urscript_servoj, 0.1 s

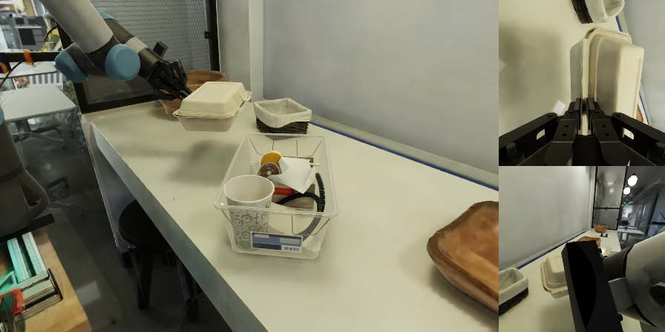R joints -168 -76 136 -177 -135 -35, 463 61 184, 47 -62 -63, 38 -51 77, 8. Camera 28 -678 402, 59 67 -46, 74 -67 -3
servoj([-2.9239, -1.3305, 2.3760, -3.0829, -2.3525, -0.6171])
rq_move(232)

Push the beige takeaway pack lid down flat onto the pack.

servoj([-2.8463, -1.1846, 2.3531, -3.1304, -2.3861, -0.5168])
rq_move(231)
